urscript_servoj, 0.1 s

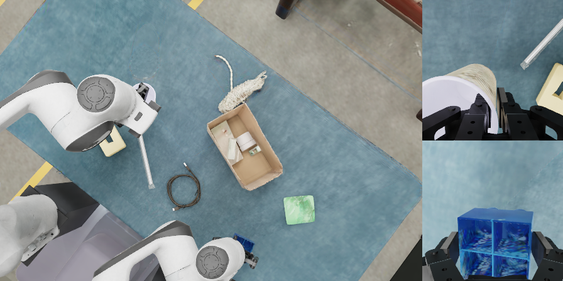R joints 122 37 -113 -165 34 146 97, 354 -309 139, 6 -27 -96, -24 93 -28, 64. L joints -4 -10 -6 -136 1 131 32, 488 165 258, 9 1 -100, -99 -5 -9, 7. Camera 489 -91 1307, 5 4 -100, 64 -77 0
servoj([2.1315, 0.6536, -1.9704, -2.8774, 0.5977, 2.5471, 1.6871]) # right
rq_move(62) # right
servoj([-0.0723, -0.1795, -0.1106, -2.3706, 0.0127, 2.2789, 0.5507]) # left
rq_move(234) # left

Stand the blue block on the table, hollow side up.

servoj([2.0146, 0.5129, -1.8225, -2.8904, 0.5850, 2.7289, 1.6646]) # right
rq_move(92) # right
